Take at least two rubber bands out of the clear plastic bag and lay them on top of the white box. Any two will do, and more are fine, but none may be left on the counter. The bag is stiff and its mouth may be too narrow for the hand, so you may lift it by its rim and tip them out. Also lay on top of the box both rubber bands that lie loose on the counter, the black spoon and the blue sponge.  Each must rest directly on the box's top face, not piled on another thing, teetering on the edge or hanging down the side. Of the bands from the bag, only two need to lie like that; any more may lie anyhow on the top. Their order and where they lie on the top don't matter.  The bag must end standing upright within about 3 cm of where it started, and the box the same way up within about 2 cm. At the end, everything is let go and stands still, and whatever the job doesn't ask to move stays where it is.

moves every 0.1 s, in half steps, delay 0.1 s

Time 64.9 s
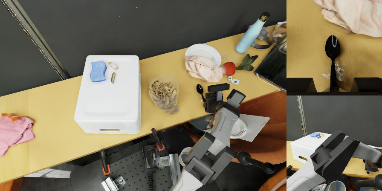C563 R584708339483566573598507516018

R497472492
R494456489
R493440486
R492432488
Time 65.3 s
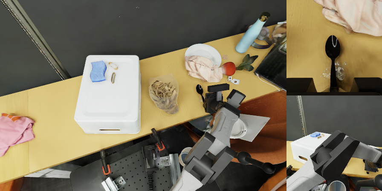C563 R584708338483567572598508516018

R497426492506498496500
R501424498509500495500
R503424499510500493500
R502430501510500493500
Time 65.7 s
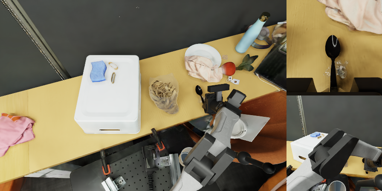C563 R582706336482568571598510516018

R504436502507498494500
R505442502507498494500
R506442505510500493500
R511438509510500492500
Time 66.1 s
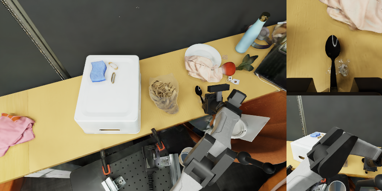C563 R581706334481569570598511516018

R511440509510500492500
R508446506510500493500
R506460505507500494500
R504480502
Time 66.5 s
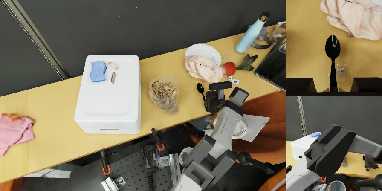C563 R582699336483567573598507516018

hold
R499512497
R499512497
R499512497
R498512499
R496512498
R496512498
R496510498
